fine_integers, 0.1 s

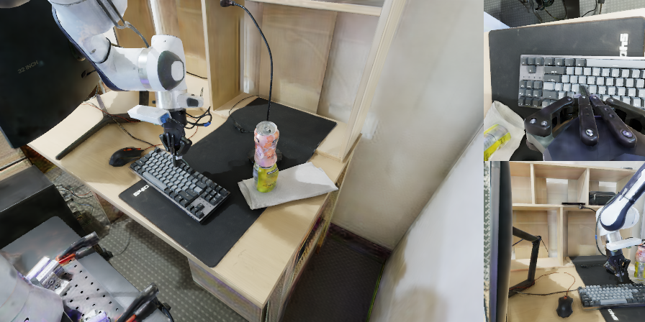R 477 59 101, -28 -18 -95, 5 98 -20, 1. Camera 96 -457 623, 62 44 -65, 58 -81 0
47673,5881,10094,-1175,-28530,2739,60

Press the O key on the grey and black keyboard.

48079,5863,7998,-1410,-28475,3331,18
